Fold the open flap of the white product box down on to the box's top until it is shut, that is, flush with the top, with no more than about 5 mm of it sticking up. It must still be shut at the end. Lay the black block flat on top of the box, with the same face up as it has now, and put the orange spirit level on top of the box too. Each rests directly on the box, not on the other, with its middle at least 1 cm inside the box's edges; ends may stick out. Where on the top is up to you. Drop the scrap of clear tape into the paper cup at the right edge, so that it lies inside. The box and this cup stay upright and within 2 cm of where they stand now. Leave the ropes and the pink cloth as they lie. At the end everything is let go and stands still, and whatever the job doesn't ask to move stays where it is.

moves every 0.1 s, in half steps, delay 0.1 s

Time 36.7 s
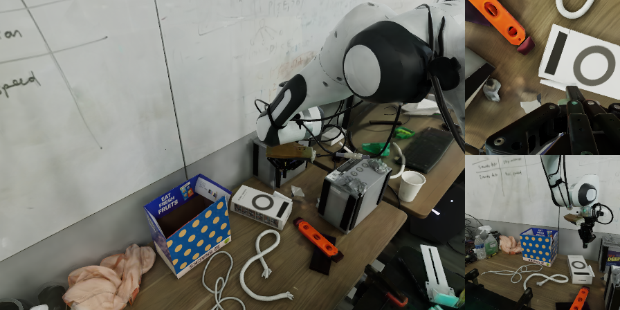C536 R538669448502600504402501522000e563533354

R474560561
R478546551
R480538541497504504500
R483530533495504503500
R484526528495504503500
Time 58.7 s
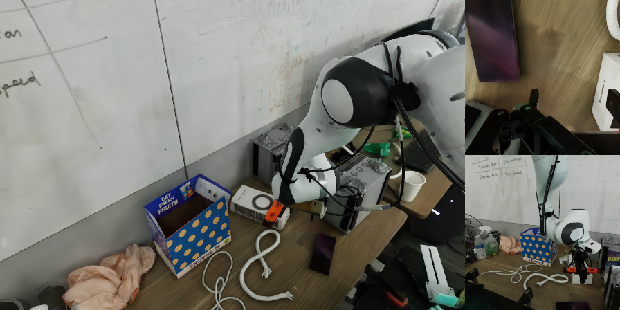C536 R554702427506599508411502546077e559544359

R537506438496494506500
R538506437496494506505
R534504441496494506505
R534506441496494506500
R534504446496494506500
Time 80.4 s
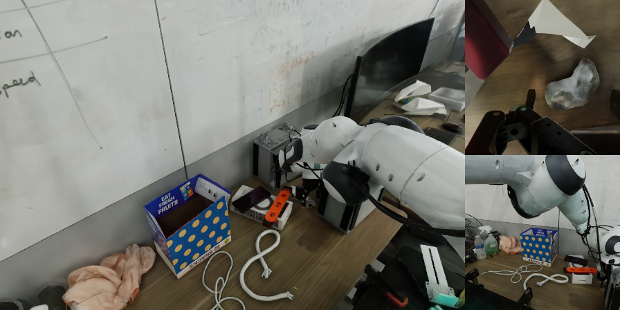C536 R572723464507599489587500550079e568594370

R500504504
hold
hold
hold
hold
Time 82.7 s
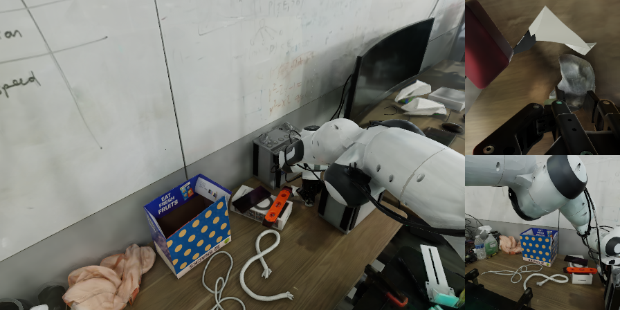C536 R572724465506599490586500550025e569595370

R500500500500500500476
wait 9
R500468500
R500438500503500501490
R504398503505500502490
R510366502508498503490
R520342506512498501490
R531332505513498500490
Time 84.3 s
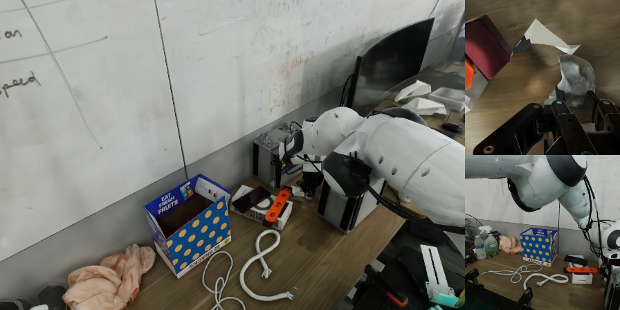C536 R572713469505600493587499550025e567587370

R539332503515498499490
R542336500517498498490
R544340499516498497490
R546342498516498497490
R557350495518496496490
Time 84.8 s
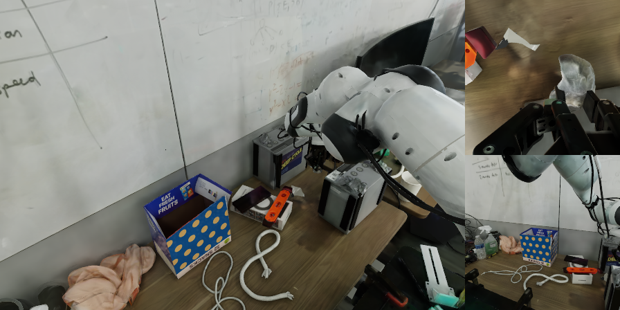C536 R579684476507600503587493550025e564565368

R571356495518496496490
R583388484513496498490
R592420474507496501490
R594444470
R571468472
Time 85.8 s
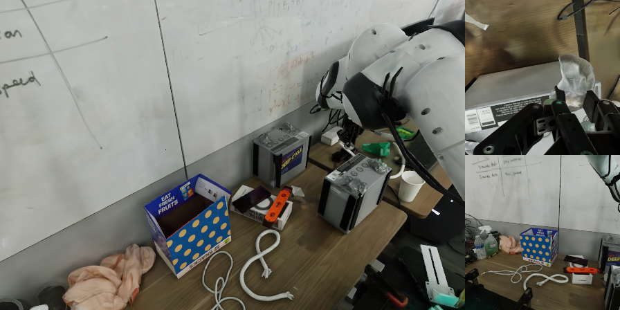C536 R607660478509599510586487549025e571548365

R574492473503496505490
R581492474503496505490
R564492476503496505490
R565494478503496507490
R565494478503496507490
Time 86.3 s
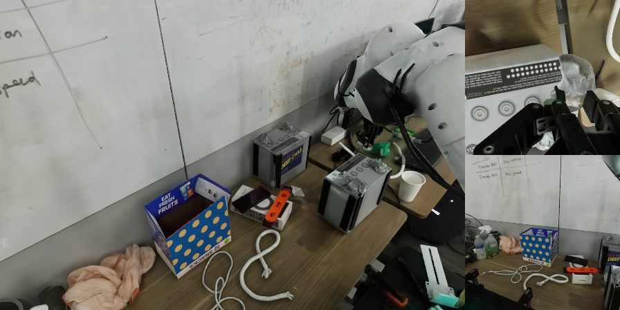C536 R625660475510599509586487550025e578547367

R572496479504496509490
R554496483504498509490
R557498484504498509490
R560500487504496509490
R568500489504496509490
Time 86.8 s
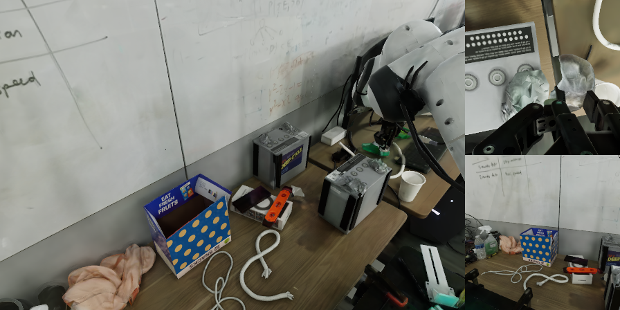C536 R638660472510599509586487550025e584547368

R554500492504496509490
R559510494504496509490
R561520493503496507490
R570528493503496507490
R554526496503498505490
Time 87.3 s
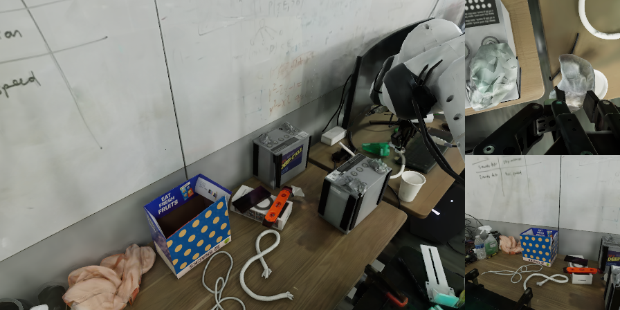C536 R652661470508599509585488551025e592548369

R555538498503498505490
R554548501503496505490
R560558500503496505490
R549548501503496505490
R549556501503496505490
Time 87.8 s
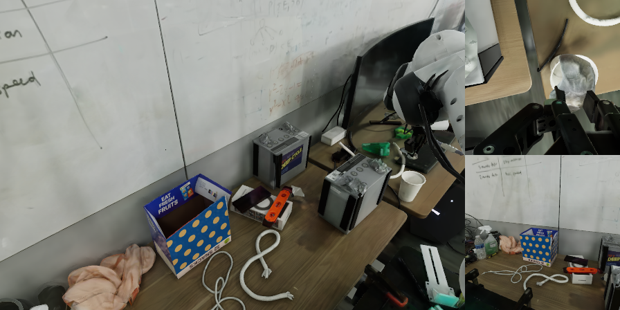C536 R665669468507599509586489550025e600555371

R546562504504496505490
R547568506504496505490
R537556507504496505490
R527558509504498503490
R517554512505498502490
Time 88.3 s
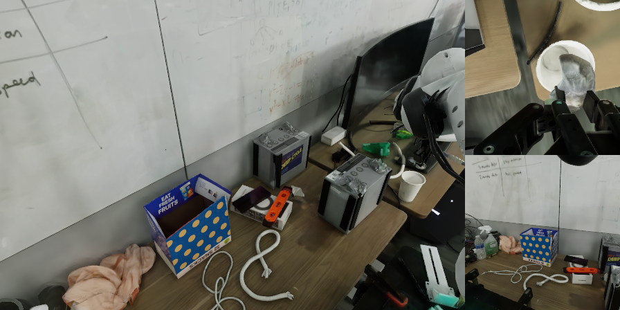C536 R673678466506599508586490551025e606563373

R510552515505496502490
R507546514505496502490
R505540515505498502490
R505534515507498501490
R502528514508498503490
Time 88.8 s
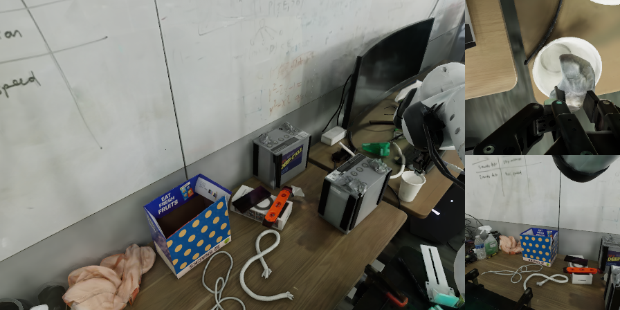C536 R675687466506600507585491551025e609570373

R502524514508498503490
R502522514507498501490
R504522513507498501490
R504522513507498501490
R503518512507498501490
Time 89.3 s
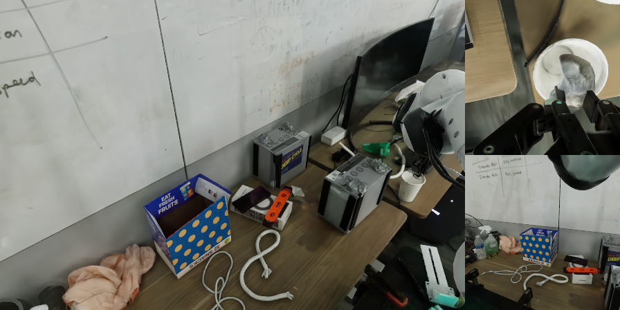C536 R675691466505600507585492551025e610573373

R503512512509500500490
R503506512509500500490
R502502514509500500490
R502502513507498501490
R503502512507498501490
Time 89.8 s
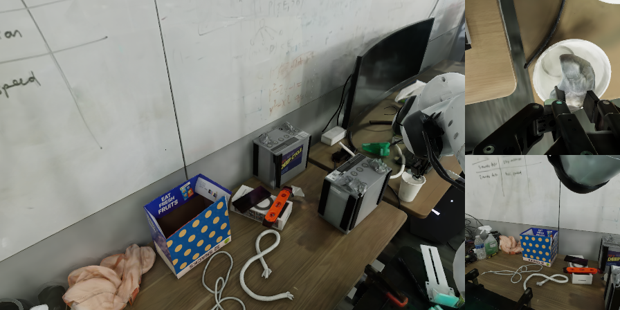C536 R675692467505600508586492551025e611575373

R502502508506498499490
R503502505
hold
hold
hold
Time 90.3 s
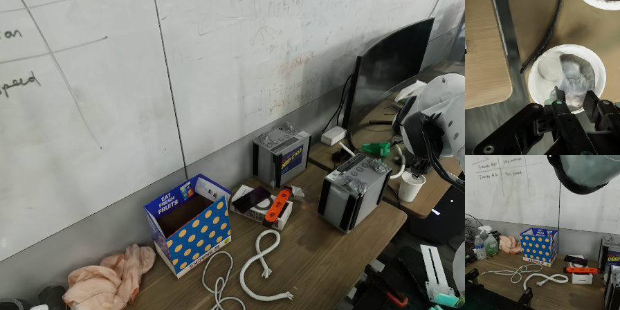C536 R676693468505599511585490551025e611575373

hold
hold
R498500496498500501540
R498500496498500501540
R499500498498500501540
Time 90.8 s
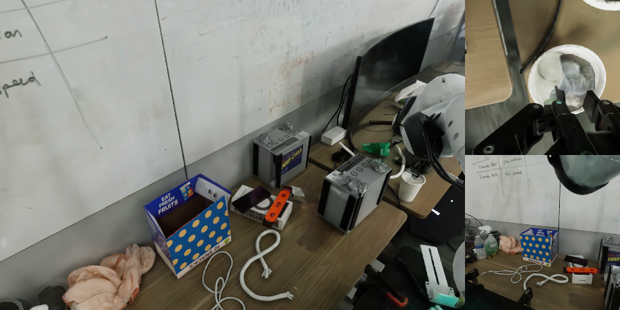C536 R676693468505599511585490552029e611575373

R498500496498500501533
R499500498498500501525
R498500496498500501516
R498500496498500501508
hold
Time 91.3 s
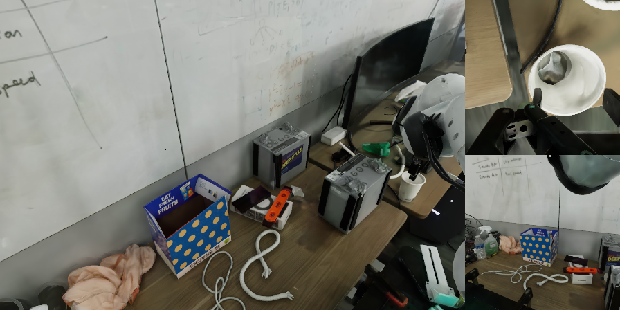C536 R676693468505599511585490552067e611575373

hold
hold
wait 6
R503472501
R504448500
R505410497
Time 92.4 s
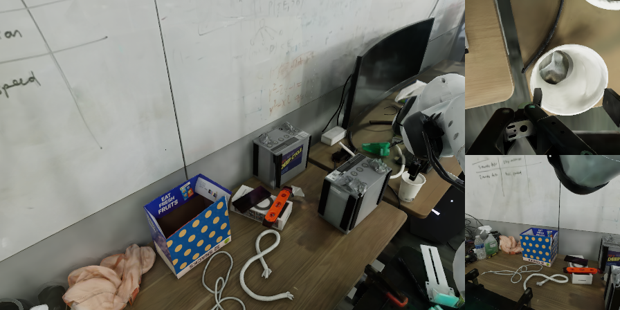C536 R675692468505599511585490552067e611574373

R504380494
R501380488
R496394482
R491432478
R492466475
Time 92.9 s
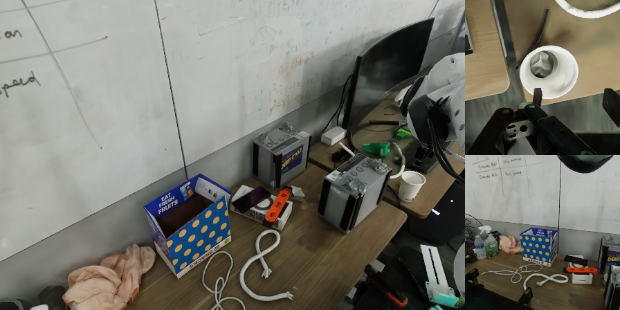C536 R677674470504599512585490551067e610565372

R493490477
R496500478
R496498482
R497494488
R498490496
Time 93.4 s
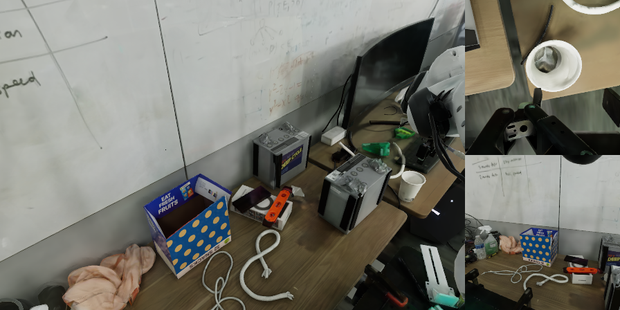C536 R676673468504599510585491552067e609562372

R500490500
R503494501
R505498502
R505502502
R504504503
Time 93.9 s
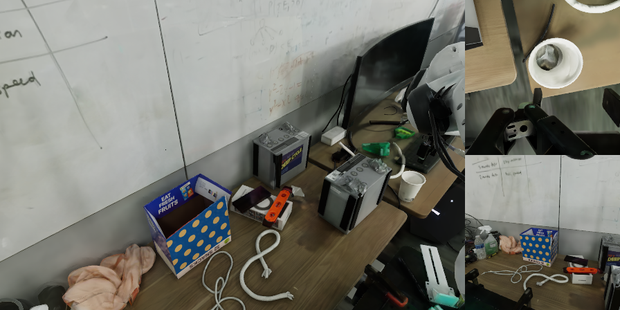C536 R676671467504599510585491552067e608560372

R503504505
R503504505
R503504505
R500504504
R500504504
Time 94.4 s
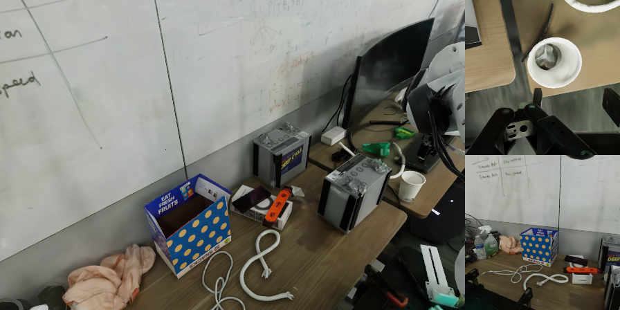C536 R676671467505599510585491552067e608560372

R500504504
R499504503
R499504503
R499504503
R499504503
R501504502
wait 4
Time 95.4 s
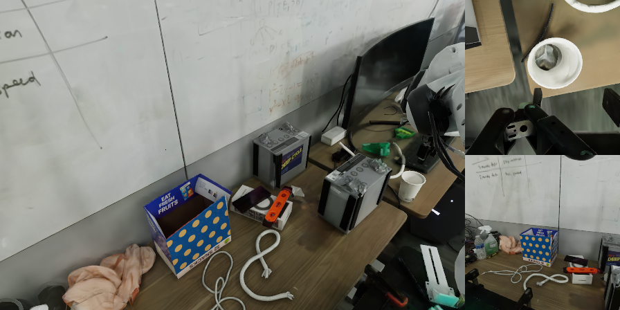C536 R676672467505599510585491552067e608560372

hold
hold
hold
hold
hold
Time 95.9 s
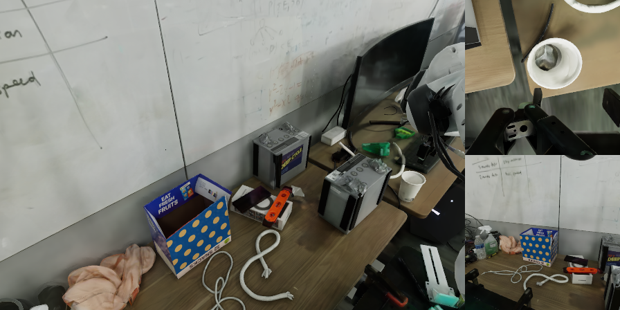C536 R676672467505599510585490552067e608560372

hold
hold
hold
hold
hold
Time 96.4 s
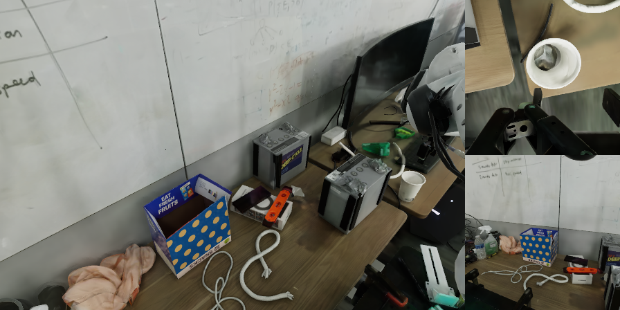C536 R676672467505599510585490552067e608560372

done
